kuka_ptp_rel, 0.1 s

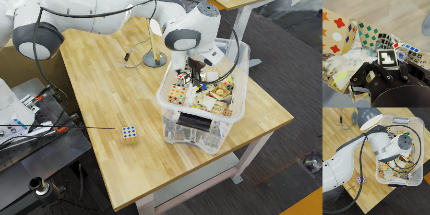R joints -48 53 21 -63 -9 114 6, 644 -423 185, 9 12 -99, 63 76 15, 58. Camera 93 -826 831, 42 46 -78, 74 -68 0

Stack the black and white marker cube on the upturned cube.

PTP_REL {A1 -0.26, A2 -1.85, A3 0.25, A4 -1.11, A5 0.15, A6 -0.15, A7 0.17}
GRIP(17.1)
